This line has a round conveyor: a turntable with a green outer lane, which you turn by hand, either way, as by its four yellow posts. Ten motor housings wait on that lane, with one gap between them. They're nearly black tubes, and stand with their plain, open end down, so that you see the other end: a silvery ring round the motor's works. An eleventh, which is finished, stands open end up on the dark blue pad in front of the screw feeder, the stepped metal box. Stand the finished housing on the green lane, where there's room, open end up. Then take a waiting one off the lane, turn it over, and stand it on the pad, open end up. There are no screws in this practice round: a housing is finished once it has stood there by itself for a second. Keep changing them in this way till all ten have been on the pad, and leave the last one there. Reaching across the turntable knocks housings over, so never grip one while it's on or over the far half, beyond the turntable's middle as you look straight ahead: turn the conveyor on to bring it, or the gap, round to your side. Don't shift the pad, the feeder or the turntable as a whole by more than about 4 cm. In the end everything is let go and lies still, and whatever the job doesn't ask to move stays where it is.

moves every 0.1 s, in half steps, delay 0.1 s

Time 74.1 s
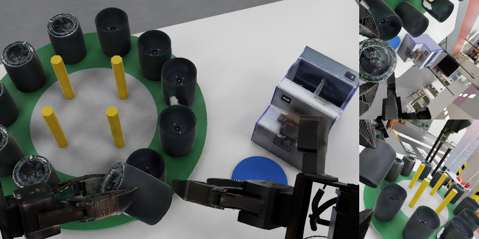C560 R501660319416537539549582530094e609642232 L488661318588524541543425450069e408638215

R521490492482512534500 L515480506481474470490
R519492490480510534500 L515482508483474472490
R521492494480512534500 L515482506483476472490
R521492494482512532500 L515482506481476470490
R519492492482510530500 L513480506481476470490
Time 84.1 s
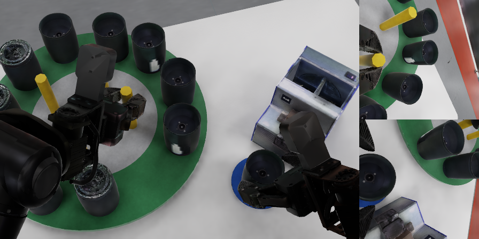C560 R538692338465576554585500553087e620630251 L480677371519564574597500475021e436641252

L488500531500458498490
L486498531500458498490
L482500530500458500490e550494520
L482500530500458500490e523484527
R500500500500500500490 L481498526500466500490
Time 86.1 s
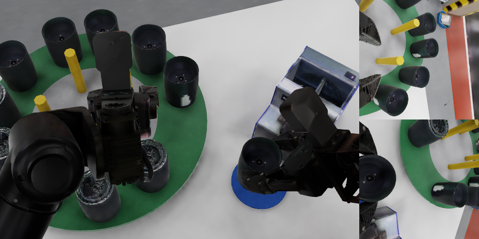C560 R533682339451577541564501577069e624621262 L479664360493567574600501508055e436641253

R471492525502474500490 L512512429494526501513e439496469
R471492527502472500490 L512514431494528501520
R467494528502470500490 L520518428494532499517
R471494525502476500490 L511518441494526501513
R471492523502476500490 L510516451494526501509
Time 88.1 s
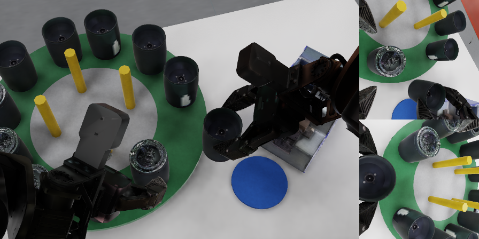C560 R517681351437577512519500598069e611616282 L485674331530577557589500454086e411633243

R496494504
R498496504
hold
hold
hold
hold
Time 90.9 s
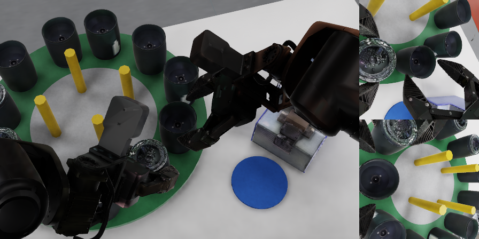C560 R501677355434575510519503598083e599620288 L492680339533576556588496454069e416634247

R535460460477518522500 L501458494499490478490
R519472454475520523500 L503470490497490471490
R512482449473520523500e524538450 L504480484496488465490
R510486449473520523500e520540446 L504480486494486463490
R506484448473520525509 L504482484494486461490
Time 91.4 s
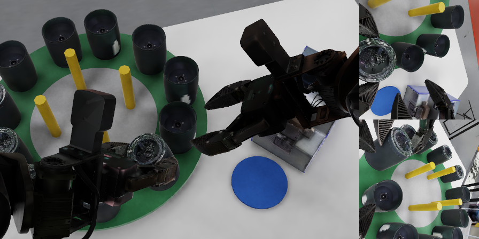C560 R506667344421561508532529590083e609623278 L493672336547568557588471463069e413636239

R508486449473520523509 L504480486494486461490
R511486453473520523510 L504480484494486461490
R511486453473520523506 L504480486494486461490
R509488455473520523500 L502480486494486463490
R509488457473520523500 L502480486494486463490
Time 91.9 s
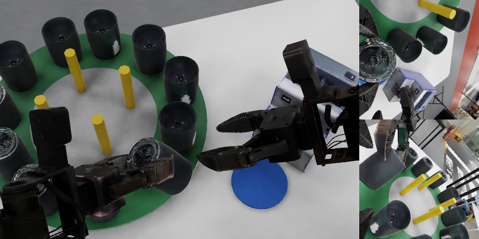C560 R507662333411544511537556574094e613631263 L495667332561552560576440475069e412640225

R509490459473520525500 L504478486494486461490e517522442
R509490461473520525500 L502480484494486461490e521522442
R506492462473520523500 L504478486495486459490
R506490464473520523500e489530424 L502478486494486461490
R506492466473520525500e485528424 L502480486494486461490
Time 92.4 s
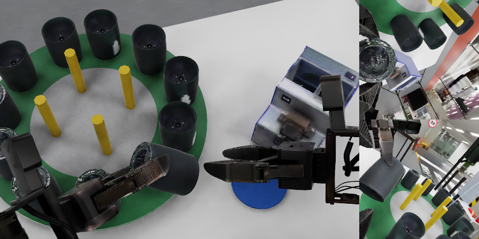C560 R508657325406527520533579551094e613638247 L496662329568533566553417486069e416644211

R506492468473520525500 L502478486494486461490
R507494471471520523500 L502478486492486461490
R505492470473520523500 L502478486494486461490
R505494474473520525500 L500478486494488461490
R505496474473518523500 L500480486494488465490
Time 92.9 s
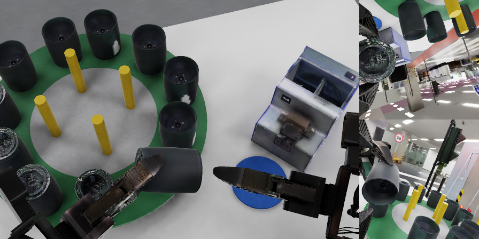C560 R510653319406511533520594526094e609642230 L497656325568512572522403496069e422647200

R504502482482510514500 L497488494496492479490
R502500484486508513500 L501488492500494486490
R501494488484512514500 L499484492500494484490
R500498482482512516500 L501484490498494484490
R500500486489506509500 L498488496499496490490
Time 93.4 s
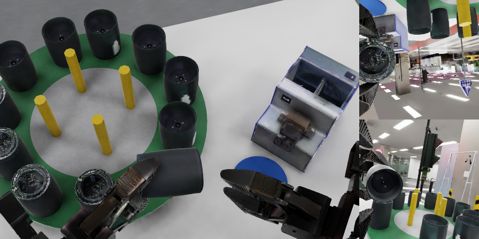C560 R511652317409503542509599510094e604644218 L497654323565504576507400500069e427648194

R501500488487508511500 L498486496501498490490
R503494488482512516500 L499484494499496488490
R500500486486508513500 L499490494499496492490
R499502490493504505500 L500492496
R499500494 L498492502
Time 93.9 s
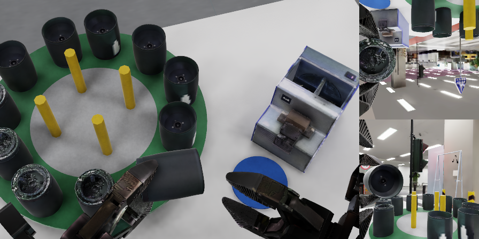C560 R511651315412500548500600501094e601643211 L497653321563501577501400501069e429648191

R497502494 L498492502
R496500496e510496501 L498492502
R498500496e510496501 L500494502
R499500494
R498502496
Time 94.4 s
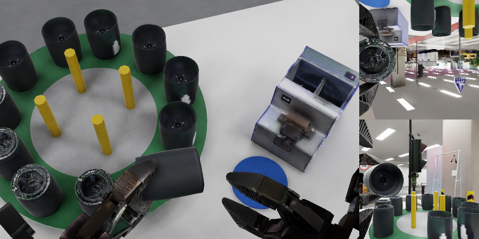C560 R511651315412500548500600500094e601643211 L497652322563500578500400500069e429648191

hold
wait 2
R487500507
R472502515
R453502527
R440502535
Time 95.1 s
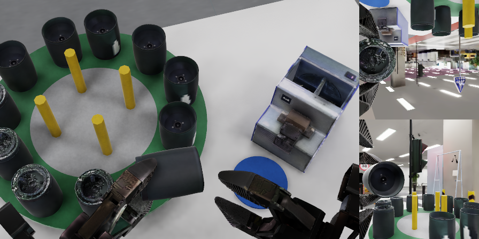C560 R506652317412500548500600500094e600645213 L497652322563500578500400500069e429648191

R459498524e494512534
R474496515502500500478e507504527
R476502513500498498478
R479500510500498500460
R491500507500500500465
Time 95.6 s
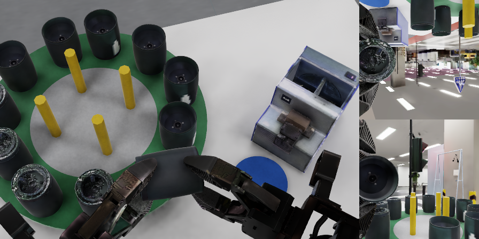C560 R498651321412500548500600500070e597647219 L497651322563500578500400500069e429648191

R498500502500500500476 L500502498500500500506
R500500502500500500478
R500500502500500500478e513494506 L497502494500500500519
R500500502500500500478e515494506 L493502491500500500518
R504502502503500494490 L479502471500502502515
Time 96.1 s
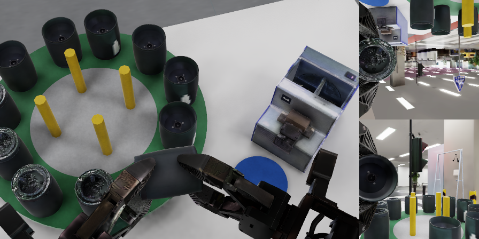C560 R498652322412501548501600500069e599647221 L496651321563499578499400499080e428647189

R509500505505498491490 L463506457500502504507
R523500511511496477490 L455512457505506513500
R534500516516494468490 L458514465508512521500
R544496521518492464490 L464514484511516529500
R548496524516492464490 L470512499514518534500
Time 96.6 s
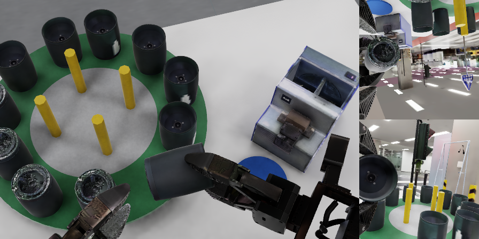C560 R504654324412517545523597508069e606644226 L488652312569503572511401493087e418640187

R551498526516494464490 L473510509514520534500
R552502524518492464490 L473510511514520534500
R552512524518492464490 L471510511516520534500
R553520526516492464490 L471512511516520534500
R552530524516492464490 L473516511514518534500
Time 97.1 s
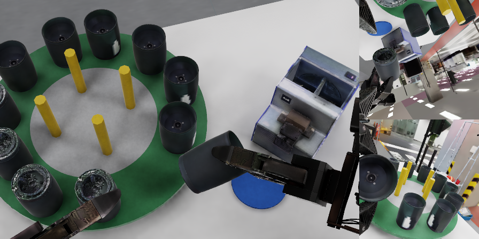C560 R517658329418539542552582524069e617636235 L482654313579516559536410475087e405634197

R553538526516494464490 L475518509514520534500
R548548524514494463490 L477518507514520534500
R542552521514492465490 L475518509514518532500
R525534513508494479490 L483512506508512519500
R521534510510494479490 L483516506508512521500
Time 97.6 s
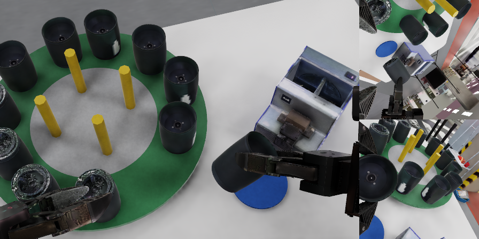C560 R529670335430557544571560536069e622631242 L478657315582530549552426458087e398628207

R529548513514494469490 L479524506513516530500
R527552511514492463490 L475522509516520534500
R521546508516490464490 L477522507514520532500
R513538508516490464490 L477524507514520532500
R511536505514492463490 L477526507514520534500
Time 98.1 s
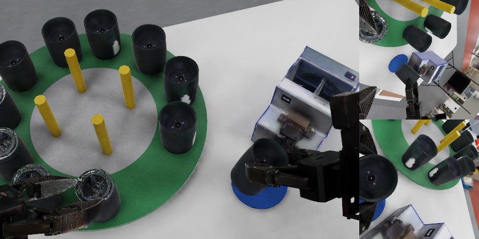C560 R537684338449571549584529546069e623629246 L472663316579547540561448440087e394623214

R504528502516490466490 L477524505514520532500
R502524502516490466490 L479524506514520532500
R496520500511492473490 L477526505514520532500
R494514499508494483490 L479520506514520532500
R496506500505496493490 L487512505508512519500
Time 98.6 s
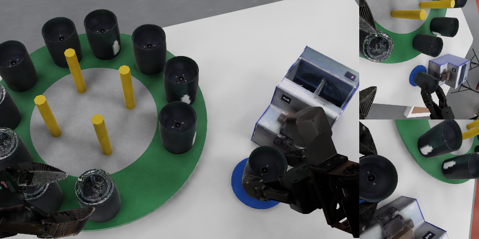C560 R538691338466577554585501553069e620630251 L467670318570563534560475424087e392619220

R496502500 L490510503508510517500
R498502502 L483516504510512521500
R498502502 L486512502508512519500
L492506503505508511500
R498500500500500500506 L490508503507508513500
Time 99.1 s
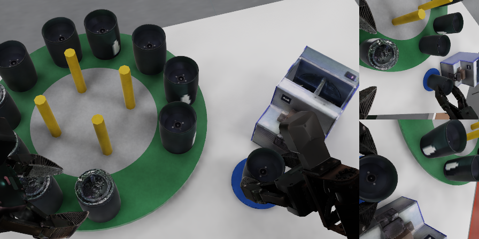C560 R538692338466577554584500554069e620631251 L465672318564570532555488417087e391616224

R498500500 L485510504508510519500
R500500502 L488510503508512519500
R500500502500500500518 L492506503507508513500
R502500500500500500518 L494506501503504508500
R500500498500500500515 L494504499
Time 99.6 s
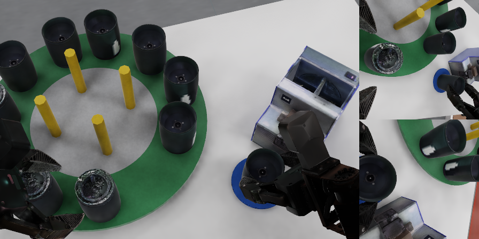C560 R538691339466577555585500553080e620631251 L462673319557576531549499413087e390615225

R500502496500500500507 L496502500
R500502498 L496504500
L496504500
L496504502
L496502502
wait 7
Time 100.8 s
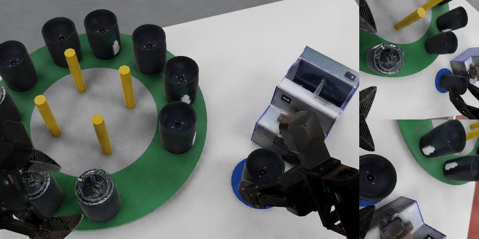C560 R538692339466577554585500553087e620631251 L462674319556576531549500413087e390615226

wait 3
R500500498500500500460 L507512505500504500500
R500500498500500500460 L517524512500506500500
R500500500500500500465 L532542516500508500500
R500498502500500500478 L540554519500508500500
R500498502500500500478 L531538510
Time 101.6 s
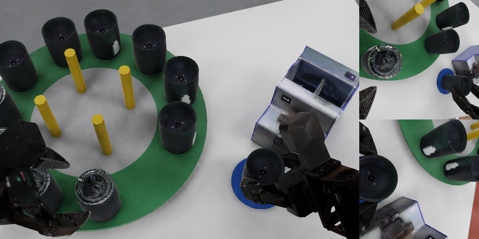C560 R538692338466577554585500553069e620630252 L466681323557577530545501411087e393618229

R498482502500498500478 L524526505
R498466500 L519522510
R489444505502488500490 L518518504
R481434504502478500490 L508508501
R465448506504484500490
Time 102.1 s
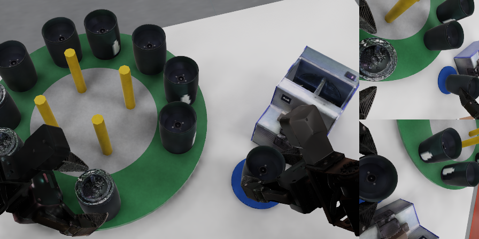C560 R536684337462578550580501561069e619630255 L470686324557577528544500410087e396622232

R451468506504494500490
R428490496
R422494499
R434496500
R434496500
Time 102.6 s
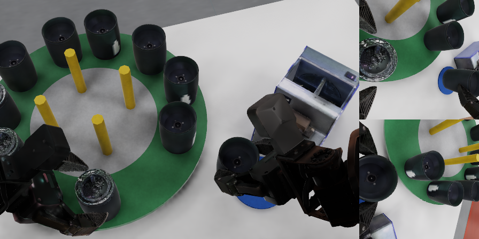C560 R521680337460577550578500563069e610634262 L470686324557577528544500410087e396622232

R432498500
R420498497
R442498497
R442496497e465504526
R436498501e456504529
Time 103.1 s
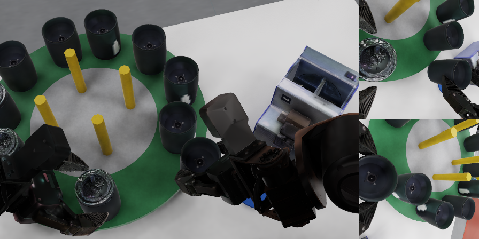C560 R507681338461577551579499562069e596640268 L470686324557577528544500410087e396622232

R426498498
R428502498
R430508498
R444516498
R460520499
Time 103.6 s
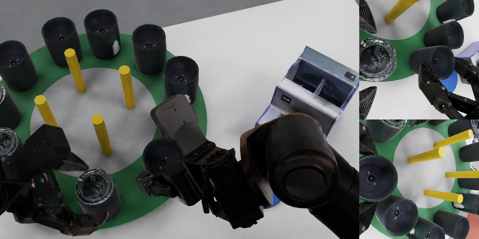C560 R490682337460577550578500563069e585642272 L470686324557577528544500410087e396622232

R480518500 L500500500500500500492
R488512499 L500500500500500500492
R496506500500498500514e507494507 L500500500500500500460
Re507494507 L500500500500500500463
R500496500500500500513 L500498500500500500472
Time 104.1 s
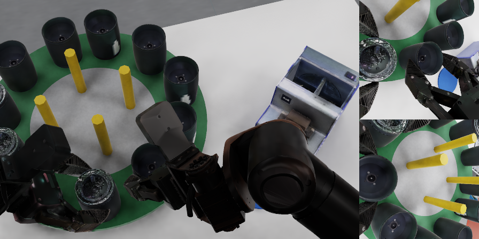C560 R487685337460577550578499563076e583642272 L470686324557577529544500410069e396622232

R500496496500500500507 L500496500500500500478
R510480485 L504478496496498496478
R519464472498500502500 L507458493495494489478
R528450467497502508500 L515440492494488479490
R536444464497502512500 L517440488489482475490
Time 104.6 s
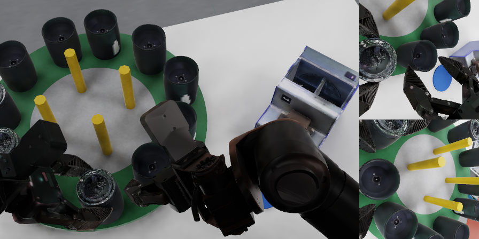C560 R490678333458576549578502562083e586642270 L472679322562573528548493412069e396622231

R532456467492504515500 L522456484485478470490
R525470477490506521500 L523466489487478470490
R520482482487508529500 L525476491486478468490
R520484482484510532500 L525474495486478468490e523538472
R522486484484512532508 L520476500484478468490e527540475
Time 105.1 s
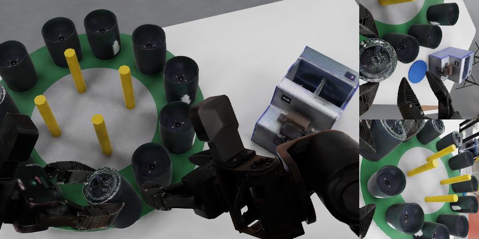C560 R496670327445570545578525557083e597643261 L479671319574559532558467426069e398627225

R518484482482510534508 L520476502484478468490
R520486482482510534511e545496439 L518478504486478468490
R520486484482510534507 L520476504486478468490
R520486482482510534500 L520476504486478468490
R520486482482510536500 L518476504486478468490
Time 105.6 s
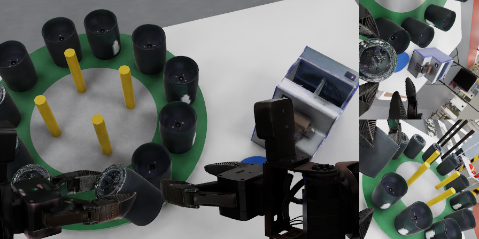C560 R499664323428556541569557544094e606643246 L485665319582541540558441443069e406636218

R520486484482510534500 L516478502484478468490
R520488484482510534500 L516478502484478466490
R518486486482512536500 L516478504486478466490
R518490486480512534500 L516480504486478468490
R518490486480510534500 L514478502486478468490
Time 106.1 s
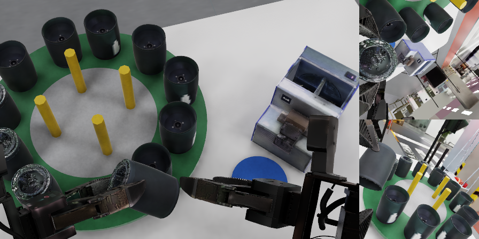C560 R503659319416536540549582529094e609643231 L490661320582524552547419464069e415644210

R519488490482510536500 L514478502486478468490
R519488490480510536500 L514478502484478468490
R517490490480510534500 L516478502484480466490
R517488490482510534500 L514478502486480466490
R517488490482510534500 L512480501486478468490
